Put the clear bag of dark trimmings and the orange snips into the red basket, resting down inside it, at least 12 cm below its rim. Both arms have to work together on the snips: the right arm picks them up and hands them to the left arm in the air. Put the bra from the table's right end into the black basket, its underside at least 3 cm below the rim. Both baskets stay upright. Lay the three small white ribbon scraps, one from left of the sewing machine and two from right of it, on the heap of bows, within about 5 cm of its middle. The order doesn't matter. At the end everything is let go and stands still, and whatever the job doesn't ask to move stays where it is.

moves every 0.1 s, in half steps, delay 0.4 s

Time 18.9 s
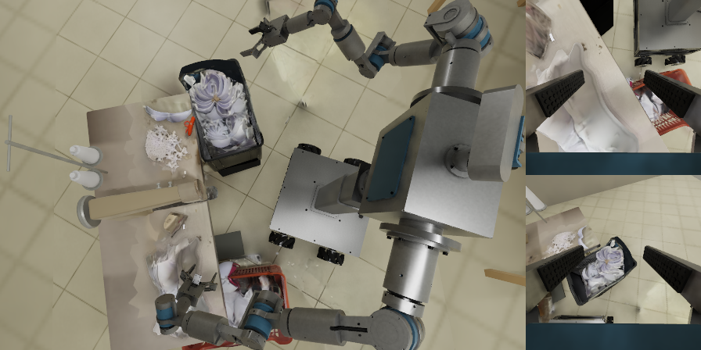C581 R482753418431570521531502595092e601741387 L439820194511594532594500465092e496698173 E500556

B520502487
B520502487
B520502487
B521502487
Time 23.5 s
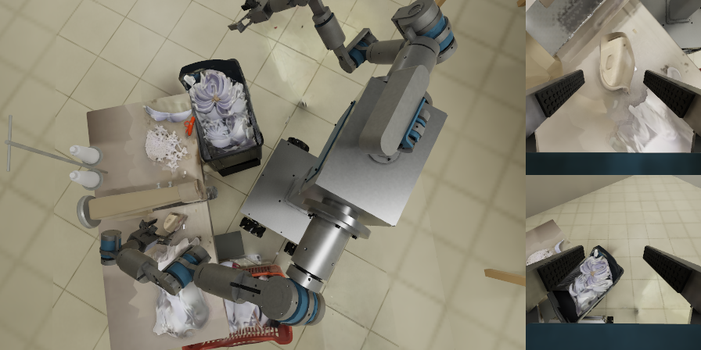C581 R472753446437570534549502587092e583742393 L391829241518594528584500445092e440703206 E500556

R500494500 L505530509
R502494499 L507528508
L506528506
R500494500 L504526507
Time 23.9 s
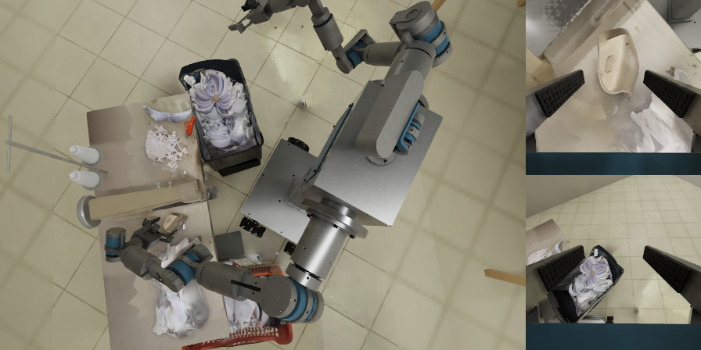C581 R472754447437570534549502587092e581744394 L392833242518594528584500445092e440707207 E500556

R500494500 L505528509
R502492499 L505520504
R500496500 L502516503
R500494500 L502514503
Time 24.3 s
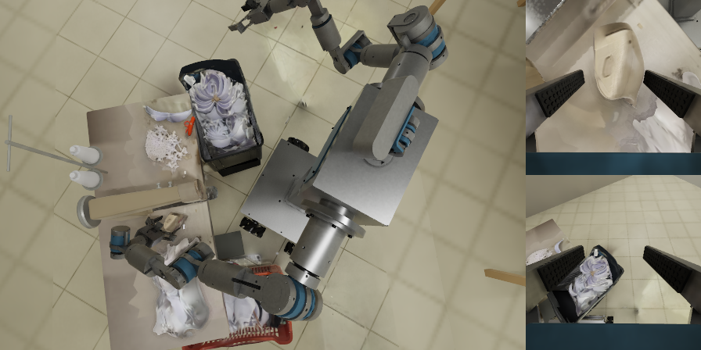C581 R472754446437570534549502587092e579747395 L393839244518594528584500445092e441712208 E500556

R501494502 L501510502499502498460
R500496500 L500506500500500500460
R500496500 L500502500500500500460
R500496500 L500502500500500500460
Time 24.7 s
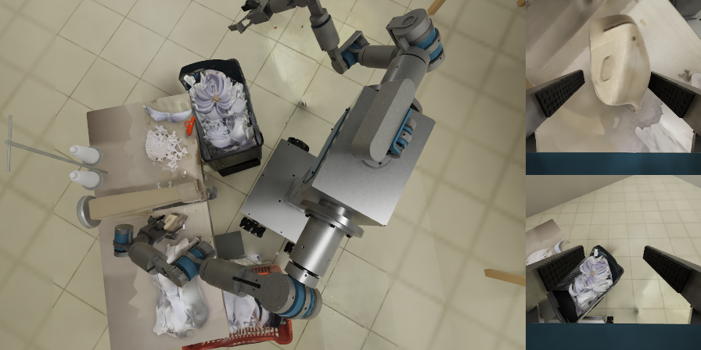C581 R472754446437570534549502587092e577748396 L393843245518594528584500445092e441715208 E500556

L500502500500500500460
L500502500500500500460
L500488500
L501476502
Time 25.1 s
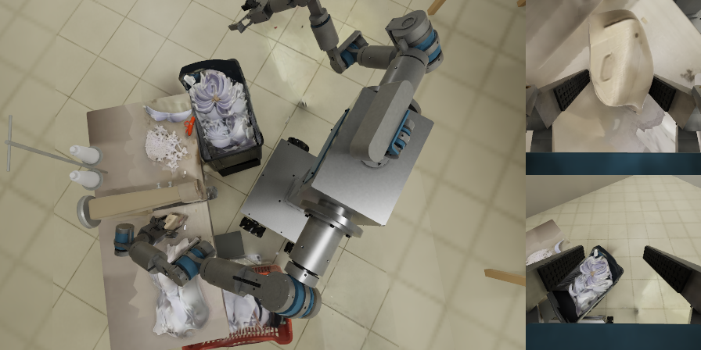C581 R472753447437570534549502587092e576749396 L394844245518594528583500445079e441716209 E500556

L500470500
L500476500
L500476500e505500481
R502504499 L500470500e519534432
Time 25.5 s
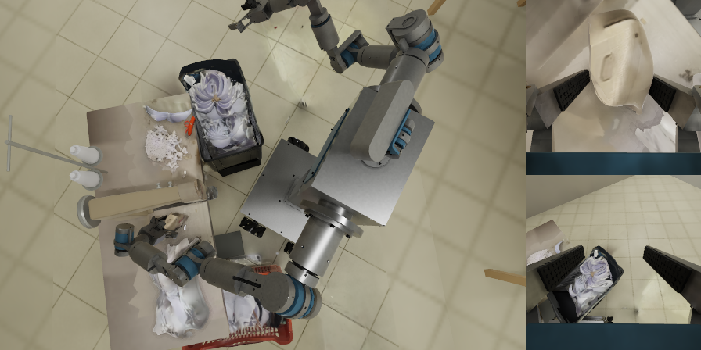C581 R472753447436569534549502587092e576749396 L394844245519594528583500445079e441716209 E500556

R500506500e499508503 L503472496
R497510499 L505486488
R500508500 L502482495
R500504500 L502476499
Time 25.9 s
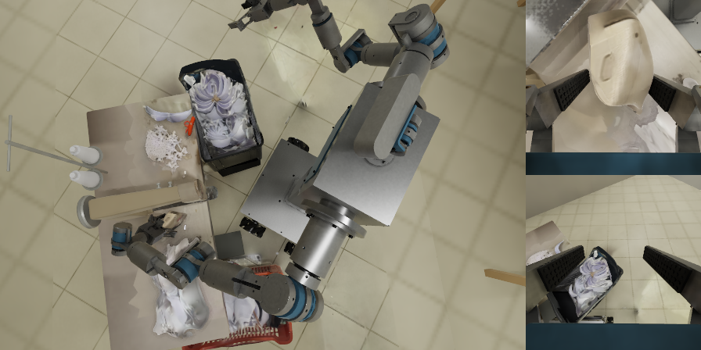C581 R473752447437569534550502587092e579745395 L393837247518594529584501445079e442713206 E500556

L501474497
L499480498
L499492498
hold
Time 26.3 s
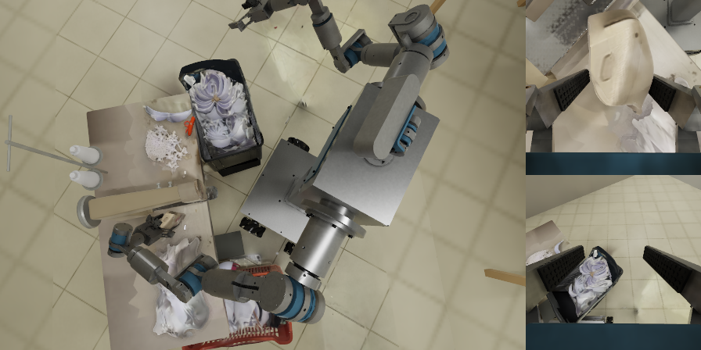C581 R473752447437569534550502587092e579745395 L393833247518594528583501445079e444717197 E500556

hold
hold
R504506503500500500487 L512500498500498500490
R508510507499502498487 L525500495499494498490
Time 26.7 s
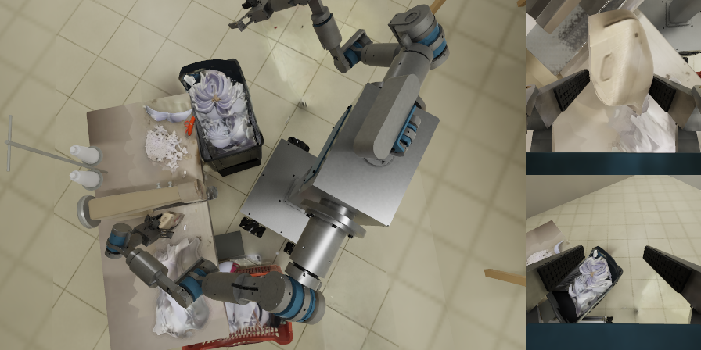C581 R473752447437569534550502587092e579746395 L393829247518594528583501445079e444717193 E500556

R510512506498502497491 L530504492499494498490
R508512507 L528504493500494500490
R506508506 L519504494
R506508506 L522502494500496500490
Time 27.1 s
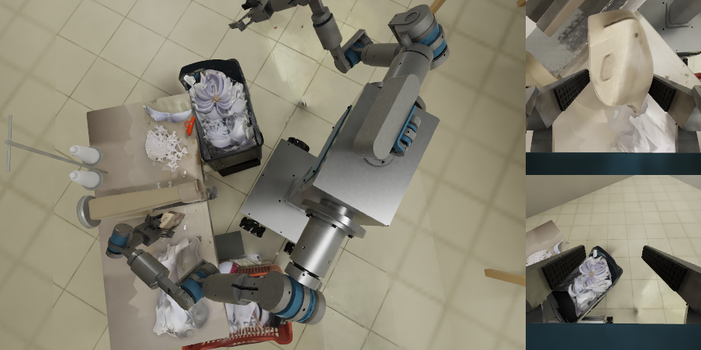C581 R473753448437569535550502587085e579746395 L395828247518594528584500446079e446718191 E500556

R507512505499502498500 L526500497500494500490
R510514506 L528504493498494501490
R510512506497502499500 L528502493498494501490
R507508505 L519502494
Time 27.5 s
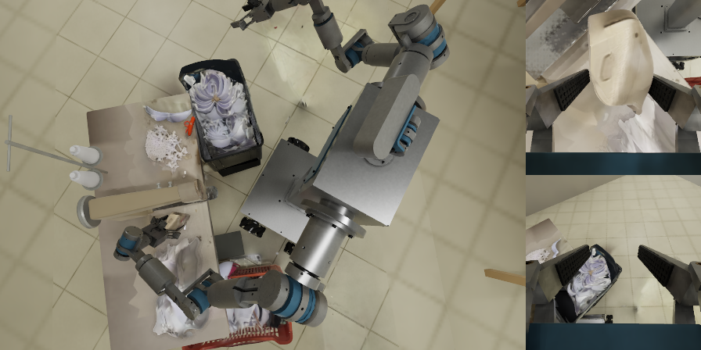C581 R475754449438570535551502586079e580746395 L401829246517594529586500449079e450722183 E500556

R505508504 L520502495500496500490
R507510505499500498500 L523502496500494500490
R510512506498502497500 L528504493500494500490
R509512509 L529502495500494500490
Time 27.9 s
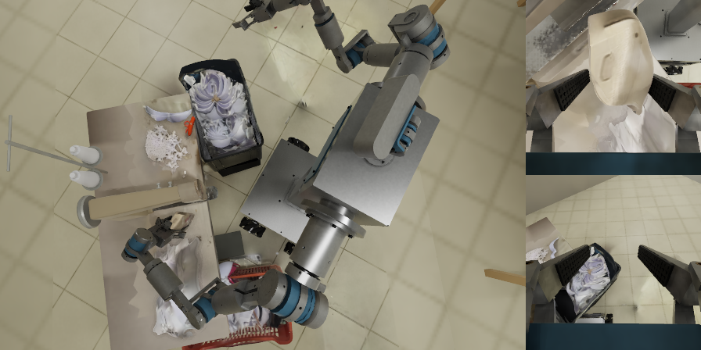C581 R477757450439571535552503586079e582746395 L406828245516594529588499453079e454724176 E500556

R506508506 L520502495
R507508505499500498500 L519502496500496500490
R507510505 L523500496500494500490
R508512507499502498500 L528502493498494501490
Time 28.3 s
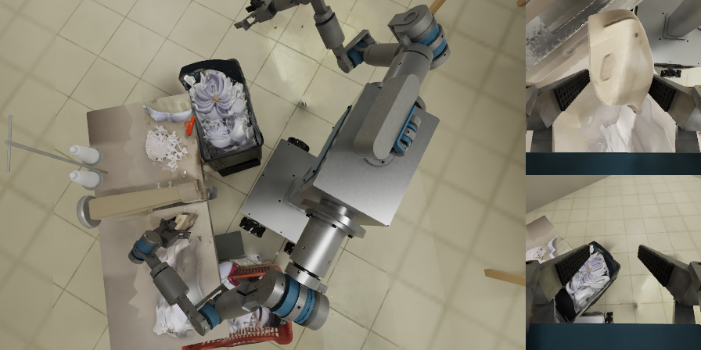C581 R478758451440572534552503585079e583747396 L411828245515594530590499457079e457725171 E500556

R508514507 L528502493498494501490
R506508506 L520502495
R507508505499502498500 L519502496500496500490
R508510507 L523502496500494500490
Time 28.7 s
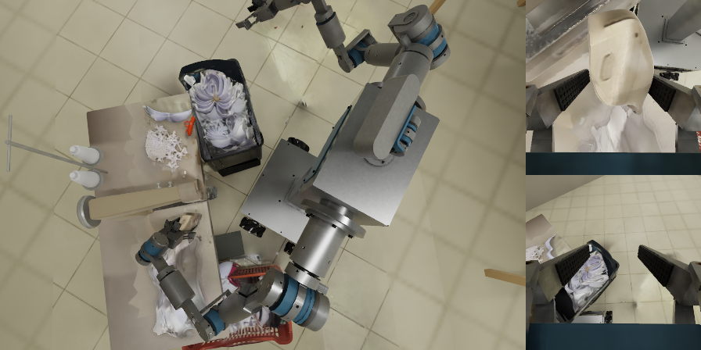C581 R480760453441573534553503585079e584747396 L416828244514594530592499461079e461726167 E500556

R508512507498500497500 L529502495499494498490
R510512506 L529502495500494500490
R506508503497502499500 L519502496e521510488
R506508506 L519504494500494500490e521510488
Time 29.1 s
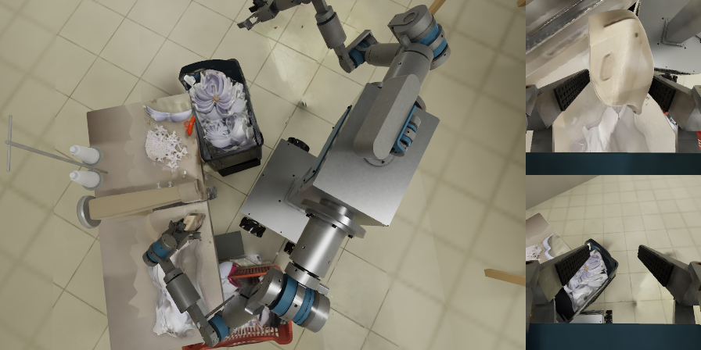C581 R481762454442574534554503584079e584747396 L420828243512594530593499464079e464727163 E500556

R508512507 L523502492499492498490
R508512507499502498500 L529502491499494498490
R508512507 L527502492498494501490
R506508503 L519502494
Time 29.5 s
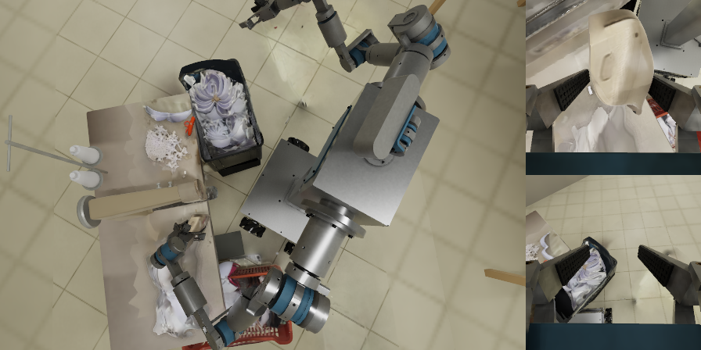C581 R483764455444575534555504584079e585747397 L425828242511595531595499469079e468728159 E500556

R506508503499500498500 L518504492500496500490
R508510507498502497500 L522504490500492500490
R509512509 L527504487500492500490
R508512507 L525502488500494500490
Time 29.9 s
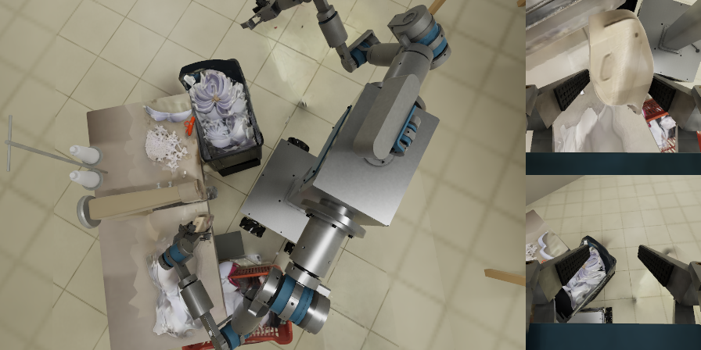C581 R484766456444576534556504583079e586747397 L430828241510595531596499473079e472729156 E500556

R506508506499500498500 L518502492
R507508505 L518504492498496501490
R507510505499502498500 L521504488498492501490
R508512507 L525504484500492500490
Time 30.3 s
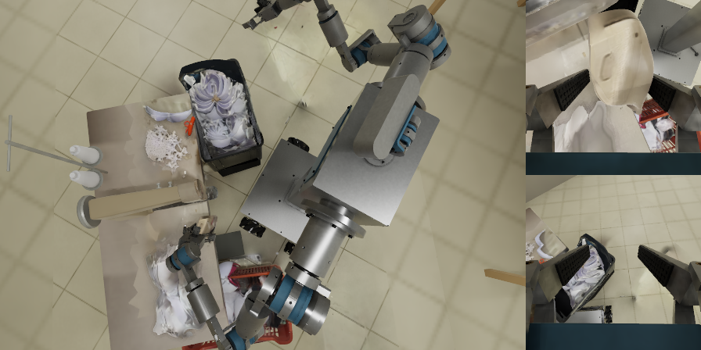C581 R486768458446577534557504582079e587747397 L435828239508595531598499478079e476729152 E500556

R508512507499502498500 L525506484500494500490
R507508505 L516504488
R506508503499500498500 L516504488500494500490
R507510505497500499500 L519504485500492500490
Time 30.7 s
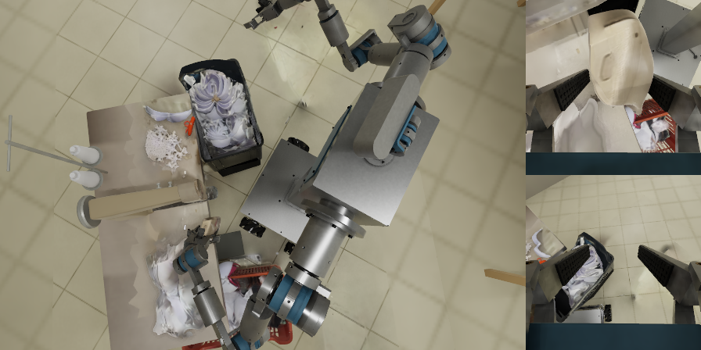C581 R488769459447578533557504582079e588747397 L439829238507595531598499482079e480729150 E500556

R508512507497502499500 L526506481499494498490
R508512507 L524506482500494500490
R507508505499500498500 L515504487500494500490
R507508505 L514506485498494501490
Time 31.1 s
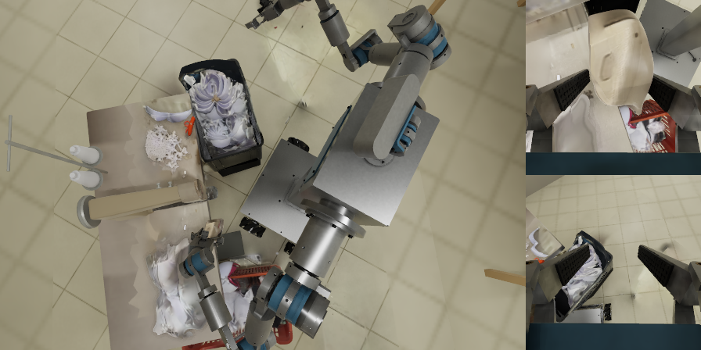C581 R489771460448578534558504581079e589748398 L443829235505595531599499486079e485729146 E500556

R508510507499502498500 L515506482498494501490
R508512507 L520506479500494500490
R508512507498502497500 L520506479500492500490
R507510505 L514506485
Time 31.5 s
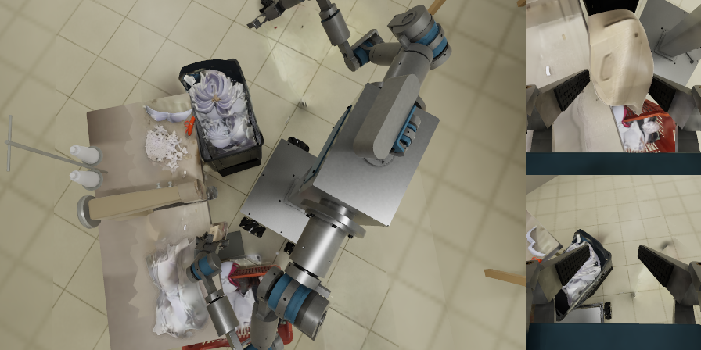C581 R491773461449579533559504581079e590748398 L448830231505595531600498491079e490728143 E500556

R507508505 L512506484500496500490
R507510505 L514506481500494500490
R508512507499502498500 L517506477499492498490
R508512507 L517506477500492500490
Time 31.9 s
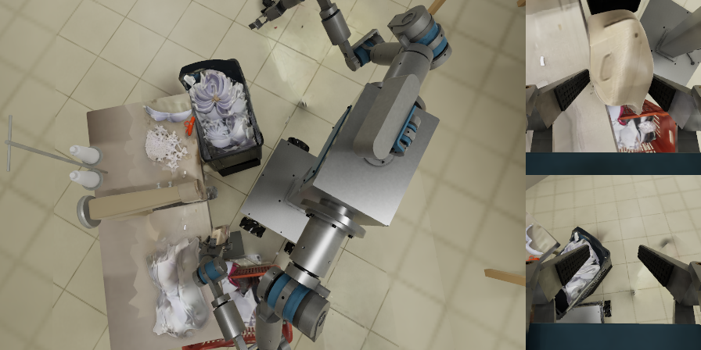C581 R493776462451581532560504580079e590748398 L451831227502595530600499496079e496727140 E500556

R507508505 L512506484e530504497
R507508505499500498500 L514506483500496500490e529504498
R508510507498502497500 L512506480500494500490
R508512507 L516508475499494498490
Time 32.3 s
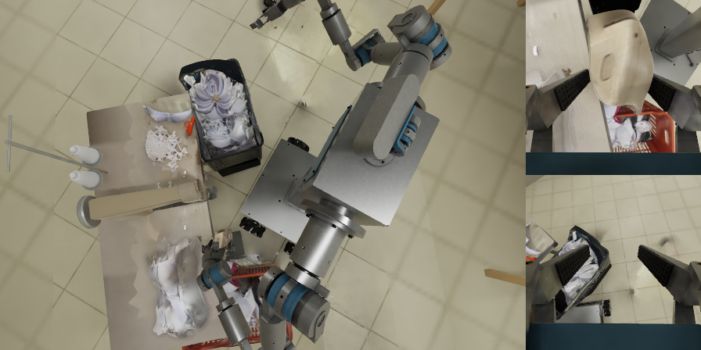C581 R494777464452581533560504580079e591748399 L454832223501595530600499501079e501726138 E500556

R508512507 L516508475499494498490
R506506506 L509506483500494500490
R506508503497502499500 L509506483498494501490
R507510505 L512506477498494501490
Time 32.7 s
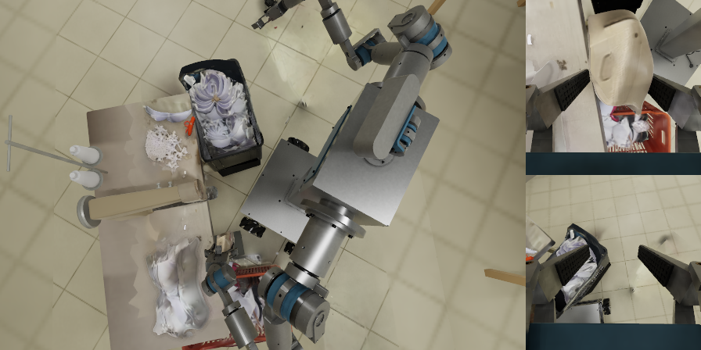C581 R496779465453582532561504579079e592748399 L456833219500595531600499504079e507726136 E500556

R508512507499500498500 L513508474500494500490
R508512507498502497500 L513508474500494500490
R506508506 L510504485
R506508506 L511506482500496500490
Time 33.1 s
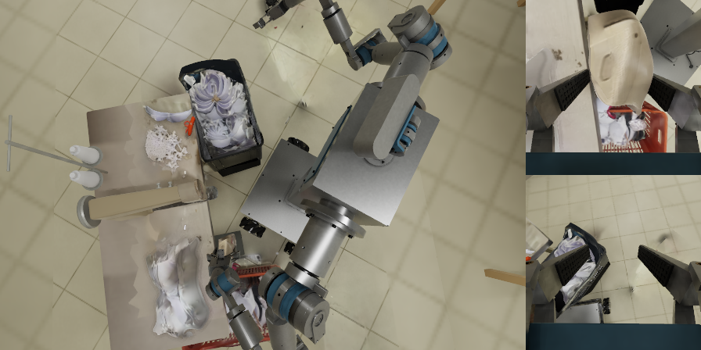C581 R498781466454583532562504578079e592748399 L459834215499595530600499509079e512724135 E500556

R508510507 L511508478500494500490
R510512506499500498500 L513508474500492500490
R510512506498502497500 L514508476500492500490
R506508506 L511506482
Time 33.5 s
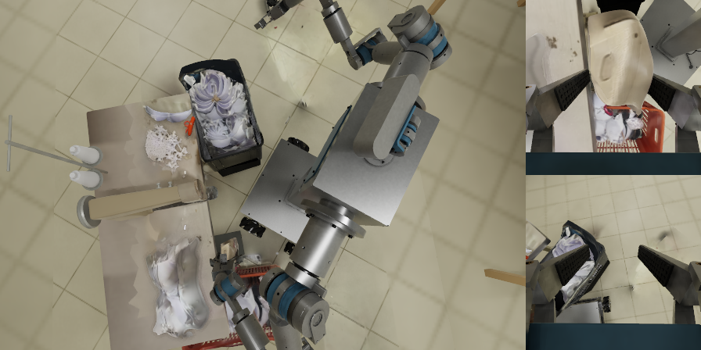C581 R499783467455584531563504578079e593748400 L461835210497595530599499513079e517722133 E500556

R505508504 L509506483500496500490
R508510507499500498500 L511508478500494500490
R508510507 L513510474499494498490
R508512507499502498500 L511510475500494500490e531500503
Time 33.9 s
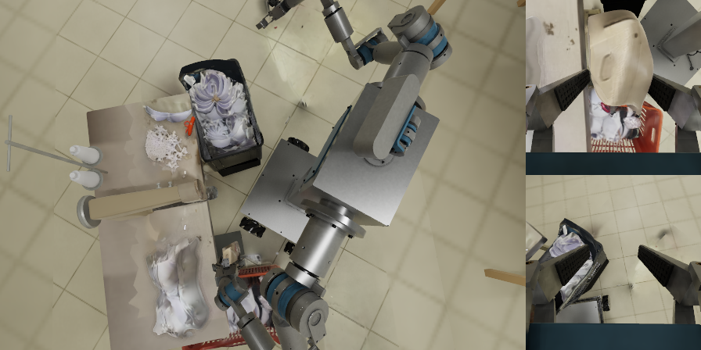C581 R501785469457585531563504577079e594748400 L463836206496595530598499518079e523721132 E500556

R507508505 L507506484e526502506
R507508505 L509508483500494500490
R508510507497502499500 L511510478497492499490
R508512507 L511510475497492499490
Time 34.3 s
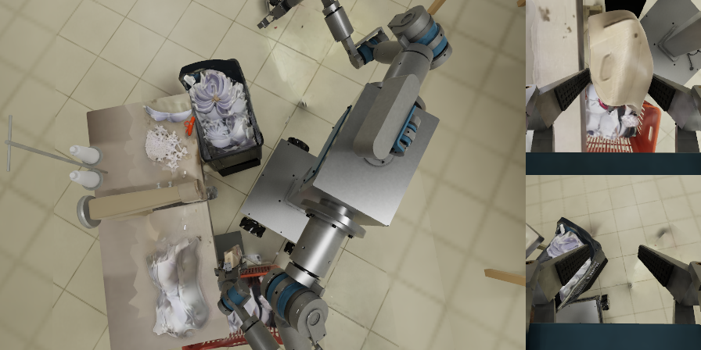C581 R503786470458585531564504577079e594747401 L465837201495596529598499521079e527719132 E500556

R508512507499502498500 L511510475500494500490
R507508505 L506508483
R507508505499500498500 L506510483500496500490
R508510507 L509512479500494500490
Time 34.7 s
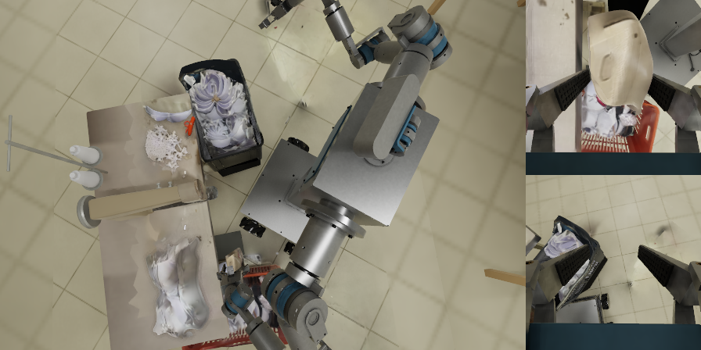C581 R505789471459586531565504576079e595747401 L468839197494596528597499526079e532719132 E500556

R508512507499502498500 L511512475500492500490
R508512507 L509512475500492500490
R506508503499500498500 L506510483
R507508505498500497500 L505510484500496500490
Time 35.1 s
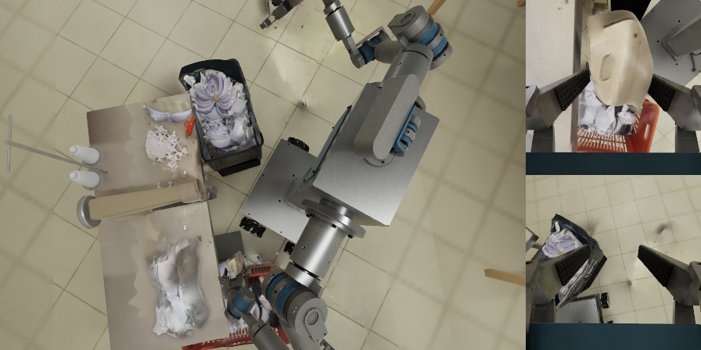C581 R506790472460586530566504575079e595747401 L469840193493596528596499529079e534717132 E500556

R508510507 L507512480498494501490
R508510507499502498500 L508514477498492501490
R508512507 L507516475500492500490
R506508506 L505512484
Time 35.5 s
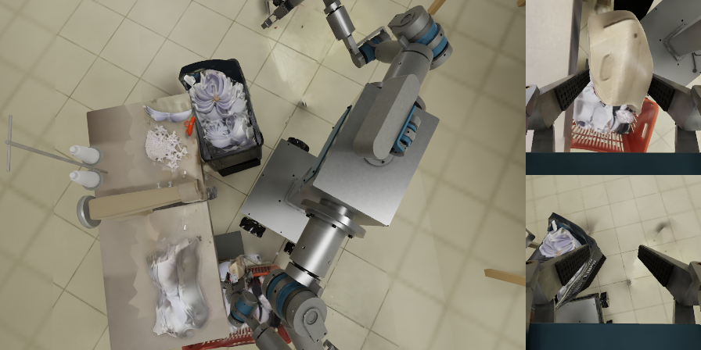C581 R508792474461587530566504575079e596747402 L471843188491596528594499534078e538716132 E500556

R507508505497502499500 L505510484500496500490
R510512506 L506514478500494500490
R508512507 L507516475500494500490
R508510507499502498500 L505516476500494500490
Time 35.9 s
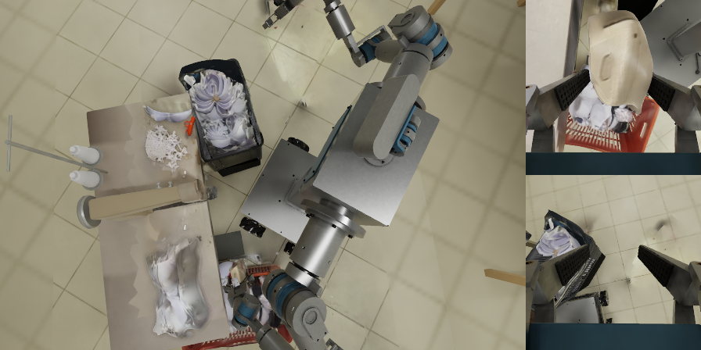C581 R509794475463588529567504574079e596747402 L472846184490596527592499538078e540715133 E500556

R506508503 L503512485
R506508506 L503512485500494500490
R508510507499500498500 L504516479498492501490e511506508
R508512507498502497500 L506518478498494501490
